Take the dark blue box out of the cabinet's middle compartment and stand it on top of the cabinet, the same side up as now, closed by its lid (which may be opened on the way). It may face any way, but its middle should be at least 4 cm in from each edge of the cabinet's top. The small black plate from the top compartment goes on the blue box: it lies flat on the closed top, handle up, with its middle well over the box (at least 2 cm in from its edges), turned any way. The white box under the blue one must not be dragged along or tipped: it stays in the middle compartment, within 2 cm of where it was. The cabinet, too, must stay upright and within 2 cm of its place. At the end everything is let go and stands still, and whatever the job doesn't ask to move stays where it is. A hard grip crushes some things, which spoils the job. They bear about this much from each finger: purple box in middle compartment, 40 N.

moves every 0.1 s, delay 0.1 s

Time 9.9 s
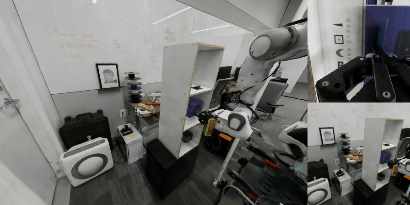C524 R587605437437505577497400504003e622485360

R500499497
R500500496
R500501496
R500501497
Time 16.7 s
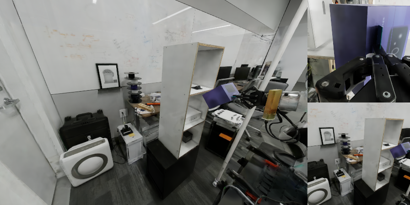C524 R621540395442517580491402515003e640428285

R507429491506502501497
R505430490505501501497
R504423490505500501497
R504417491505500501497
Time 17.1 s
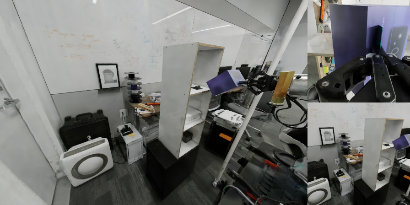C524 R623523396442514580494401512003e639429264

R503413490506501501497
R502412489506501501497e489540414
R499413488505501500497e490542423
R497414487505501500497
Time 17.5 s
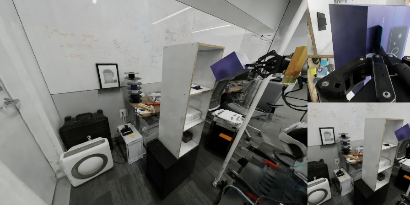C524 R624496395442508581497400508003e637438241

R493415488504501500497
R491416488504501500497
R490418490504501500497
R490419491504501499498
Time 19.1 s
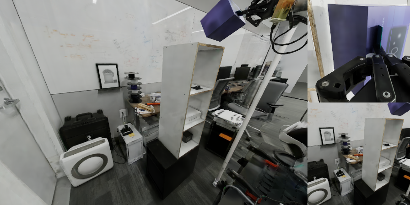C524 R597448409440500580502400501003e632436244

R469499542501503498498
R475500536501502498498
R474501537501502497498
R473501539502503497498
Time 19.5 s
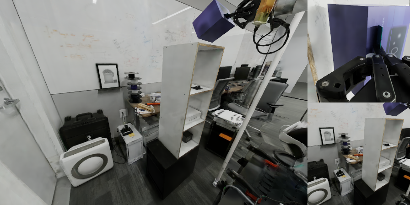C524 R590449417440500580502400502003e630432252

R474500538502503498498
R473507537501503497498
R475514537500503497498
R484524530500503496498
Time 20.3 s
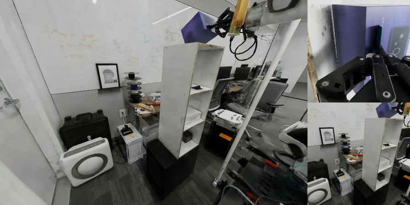C524 R578459429441504581499400504003e627428267

R504529500500501497498
R504528498
R503527497
R503525497
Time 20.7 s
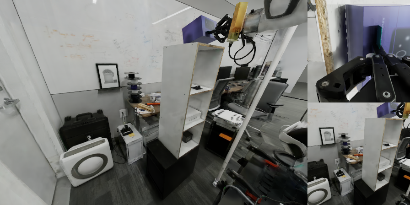C524 R579465429442506581498400506003e627428269

R503522498
R502519498
R502517498
R502516498
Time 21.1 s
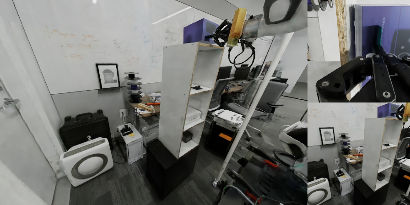C524 R580469428442506581498400506003e627428269

R502516498
R502516499
R502513499
R502510500
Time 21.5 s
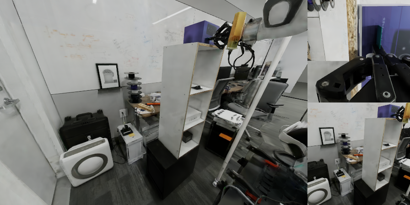C524 R580472428441506581498400506003e627427270

R501507500
R501506500
R501506500
R501506500
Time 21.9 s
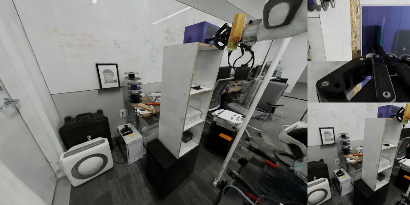C524 R580473428441506581498400506003e627427270

R501506500
R501504500
R502503500
R502502500
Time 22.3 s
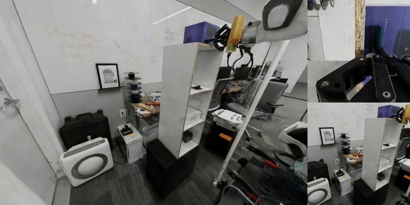C524 R580474428442505581497400504003e626428270

hold
hold
hold
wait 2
R500500500500501500514
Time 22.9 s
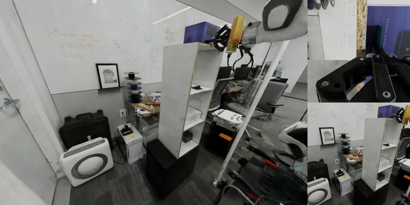C524 R580474428442505581497400504003e626428270

R500500500500501500510
R500500500500500500508
hold
hold
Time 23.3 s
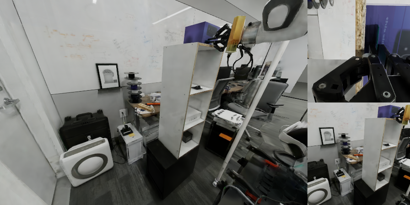C524 R580474428442505582497400504012e626428269

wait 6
R502500495
R506499489
R516500476498500501500
R525501462497501502500
R530516460489503509540
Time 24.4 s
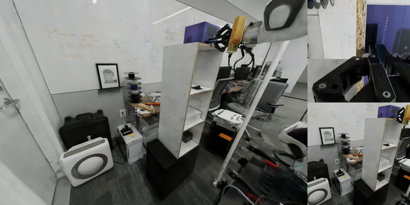C524 R583474426443506582497400505012e626428267

R529530462481505516540
R522543473474506523540
R516550483470506527539
R513555492468507528529
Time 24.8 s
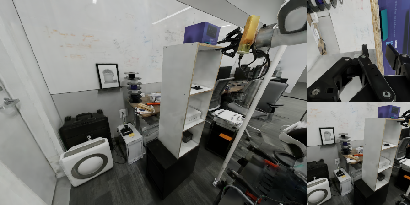C524 R592487417446515583520406529049e629429262

R512557499467508529520
R510559505467509529510
R509560510466510529500
R507560514466511528500
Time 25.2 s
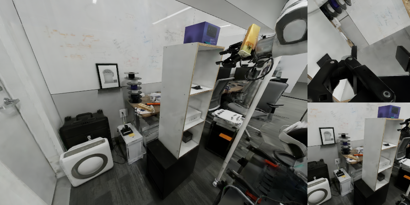C524 R595502417448525582545426551064e631428268

R506559519466513528500
R503556525467514526500
R502554529467515525500
R501549530470514522500
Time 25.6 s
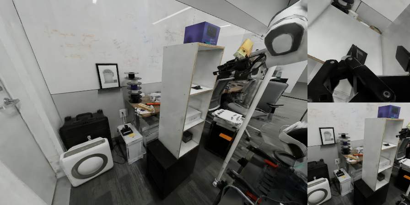C524 R597522421450539577570466563064e631427283

R500544530472514520500
R500536527477512516500
R500529524481510514500
R500520519486508510500
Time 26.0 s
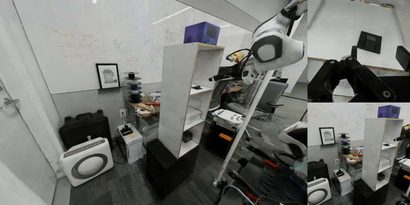C524 R597532426451547573579490560064e630427294

R501514515490506507500
R501506511494504504500
R500501508496502502500
R500499506
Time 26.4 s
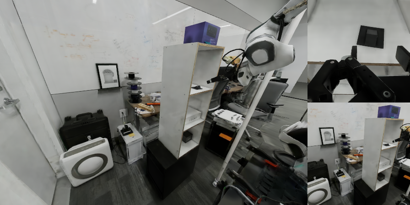C524 R597536428451550572582499557064e629428299

R500498505
R500498504
R500498504
R500498504
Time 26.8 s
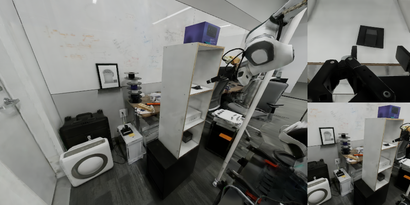C524 R597536429451550571582500557064e629428300

R500499503
hold
hold
hold
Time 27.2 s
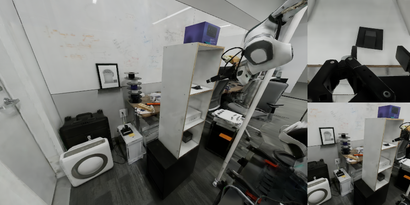C524 R597535430451551571583500556064e629429300

hold
hold
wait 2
R497503504501500500494
R494506509501500500494
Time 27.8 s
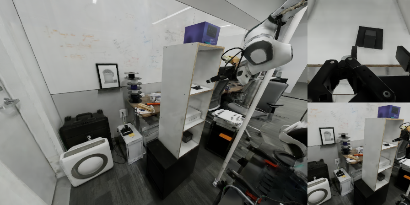C524 R597536430451551571583500556062e629429301

R487514520501501500495
R482521529
R483521528
R483523529
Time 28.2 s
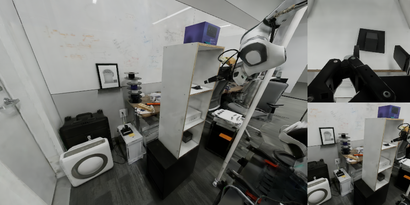C524 R593539435451551571582501557058e627430306

R485521528
R487517525
R488514523
R489511519
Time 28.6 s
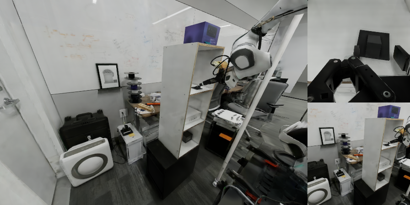C524 R590545442451551571582501557058e625434316

R490509516
R492507514
R493506512
R494505511
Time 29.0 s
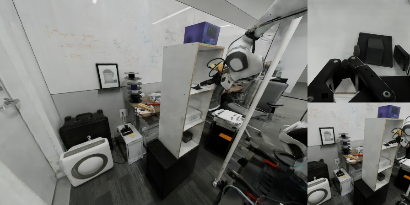C524 R588547445451551571582501557058e624436319

R495504508
R494504507
R494504507
R495503506
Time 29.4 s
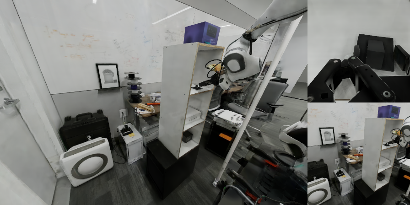C524 R586549447451551571582501557058e623437322

R496502504
R498501503501501500460
R498500502501501500460
R498499502501501500460
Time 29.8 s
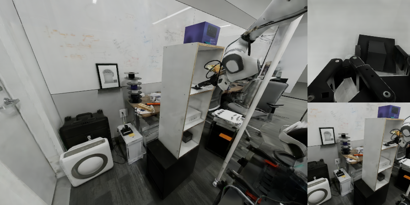C524 R586549447451551571582501557044e622438323

R499499501501501500460
R499499501501501500466
R500500501501501500473
R502500501501501500473
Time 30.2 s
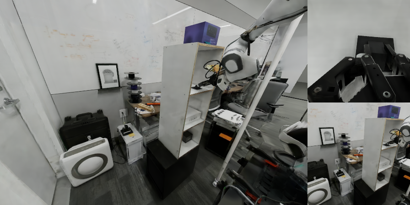C524 R585549447451551571583500556027e622438323

R502500501501501500473
R502500501
hold
hold
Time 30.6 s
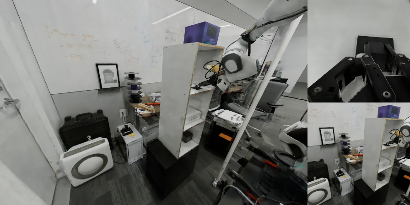C524 R586549448452550572583500556027e623438323

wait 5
R500493499
R501487498
R508473487
R515459476500499500490
R521455465499498500490
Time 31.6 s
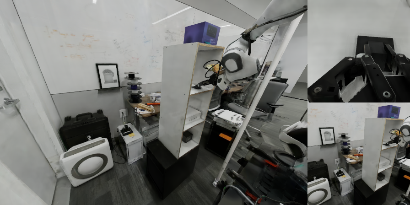C524 R588545447453550573583499555027e624436318

R525456454499497501490
R526461448499496501490
R519473453498497502490
R521470447498496502490
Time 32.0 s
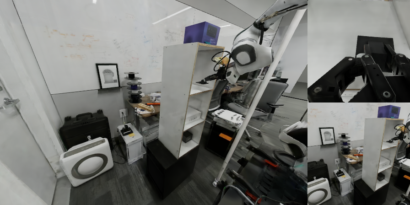C524 R595535440453550572583497556027e627431308

R524466440499495503490
R526453437499495503490
R527441435499495504490
R517451448500495504490
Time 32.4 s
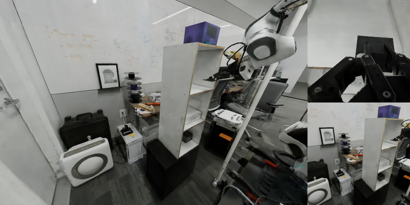C524 R603526429452552570581497558027e630428293

R508444454500495505490
R503441460499495504490
R499433468498495504490
R496426473498496504490
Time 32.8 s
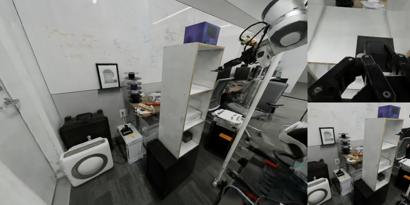C524 R606508422449551570580496560027e634427274

R494424477498496504490
R494425479497496503490
R493425483497497502490
R494425486496497502490
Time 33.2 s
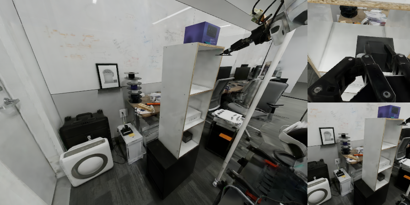C524 R604480418446548569578497563027e634429261

R494427488496497502490
R495428489496497501490
R494429493495498501490
R493430496495498500490
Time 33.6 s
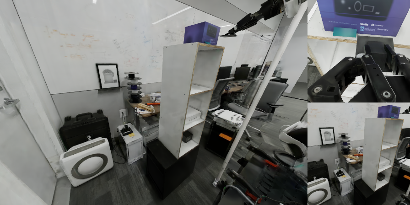C524 R603459417444547568576497565027e632431256

R482441511495498500490e498494519
R473451525495498500490e500490534
R467474536494499500490
R465492543494499500490
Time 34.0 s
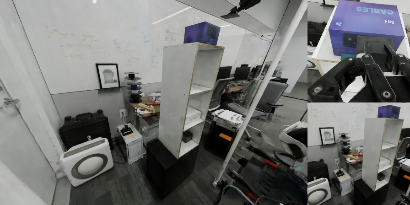C524 R596440420443546568575497566027e630430260

R466503545494500499490
R468506546495500499490
R469504544496501500490
R476502535496501500490
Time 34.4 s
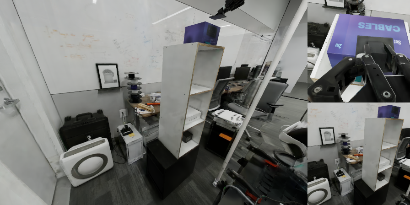C524 R586441433442548566574498567027e629427272

R479502531497501500490
R482501526497501500490
R485501521497501499490
R488505516497502499490
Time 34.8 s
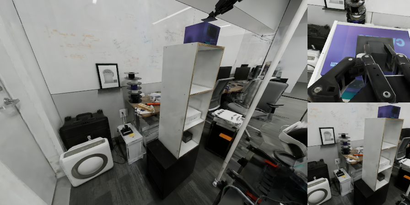C524 R580441441441548565574499567027e628427281

R491509513497502499490
R494509509
R496511505
R498511503
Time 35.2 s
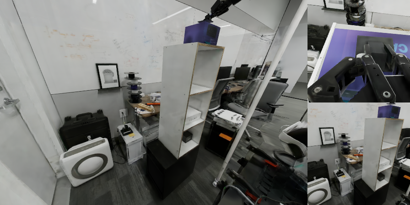C524 R578443444442549565574499567027e628427285

R499511501
R499511499
R499513498
R499514497
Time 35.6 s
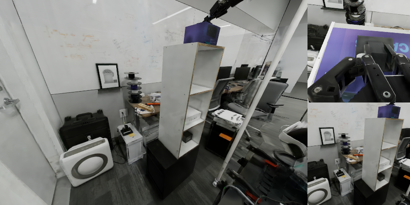C524 R577445445442549565575500567027e628427286

R500513496
R500511496
R500508495
R500507495
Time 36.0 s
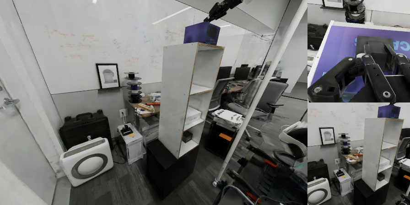C524 R577446445442549565575500566027e628427287

R500506495
R500506495
R500506495
R501504496
R503502496
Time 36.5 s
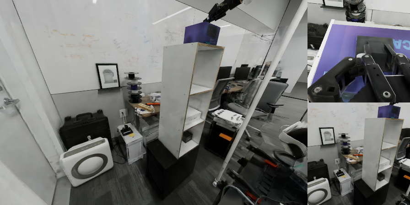C524 R576448445442550565575500566027e628427287

R503500496
R503499497
R502499497
hold
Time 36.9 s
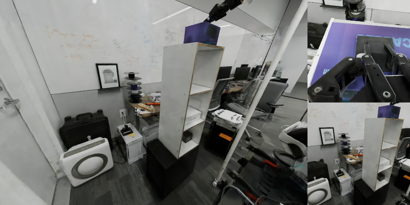C524 R577448444443550565575500566027e628427286

hold
hold
hold
hold
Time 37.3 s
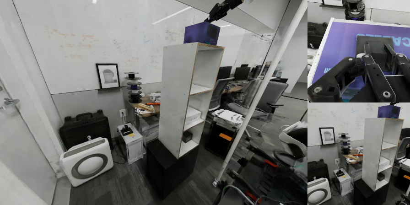C524 R577448444443550565575500566027e628427285

R499501501500499500518
R499501501500499500518
R499501501500499500518
R499500501500499500511
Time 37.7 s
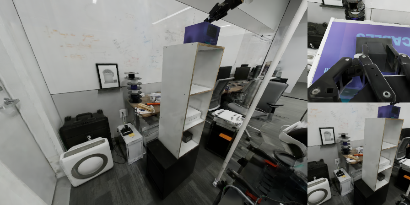C524 R577448444443550565575500566043e628427285

hold
hold
hold
hold
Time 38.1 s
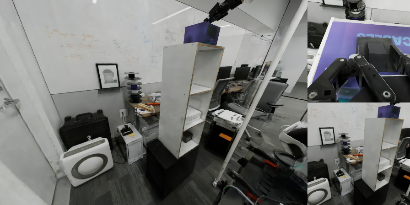C524 R577448444443551565575500566045e628427285

hold
hold
hold
hold
R503496498
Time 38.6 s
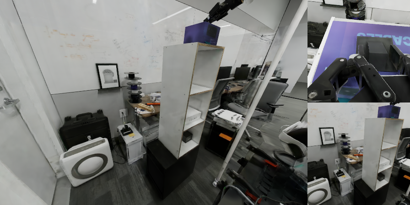C524 R577448444443551565575500566045e628427285

R506493494
R513487486
R518482478
R519480475
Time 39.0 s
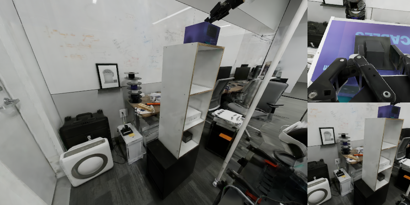C524 R580446443443551564575500567045e629427284

R518482474
R515489477
R512496481
R508502486
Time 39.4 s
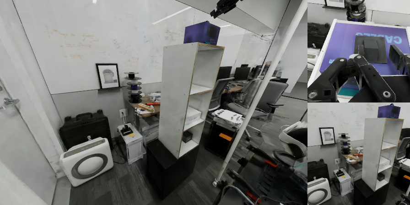C524 R584440437442549564574500567045e629427279

R506504490
R505505492
R505505493
R505505493
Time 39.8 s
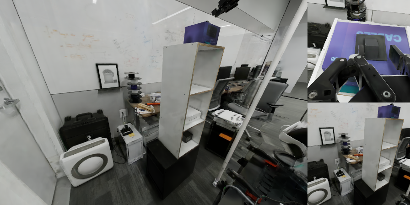C524 R584440437442550564574500567045e630427278

R505504493
R504503493
R502502494
R500501496
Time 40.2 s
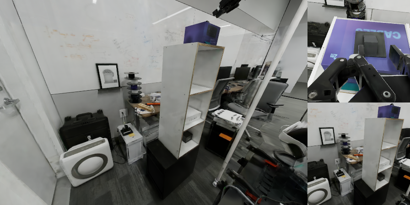C524 R586441435442550564574500567045e629427277

R499501499
hold
R499500502
R500500503
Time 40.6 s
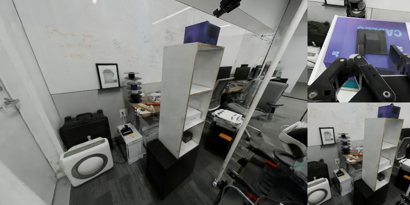C524 R585441435443551564574500567045e629427276

R500500503
R500500503
R500500502
R499500502
R499500502
R499500502
R500499502
R500499502
R500499502
R500498502
R500498502
R500498502
R500498502
R500498502
R500498502
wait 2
